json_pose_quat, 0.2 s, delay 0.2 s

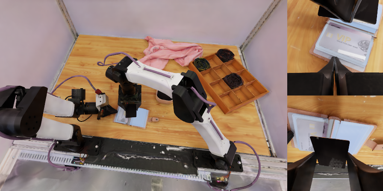R 190 91 64, 3 -3 -100, 11 -99 3, 52. L 181 173 21, 28 -90 -33, -96 -29 -1, 0. Camera -116 -3 714, 50 5 -86, 11 -99 0
{"right": {"position": [0.190, 0.091, 0.064], "rotation": [0.016, 0.998, 0.057, 0.012], "gripper": 0.052}, "left": {"position": [0.181, 0.173, 0.021], "rotation": [0.342, 0.653, -0.489, 0.467], "gripper": 0.000}}

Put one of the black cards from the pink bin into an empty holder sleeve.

{"right": {"position": [0.177, 0.100, 0.049], "rotation": [0.024, 0.999, -0.025, -0.001], "gripper": 0.047}, "left": {"position": [0.177, 0.177, 0.012], "rotation": [0.335, 0.672, -0.484, 0.450]}}
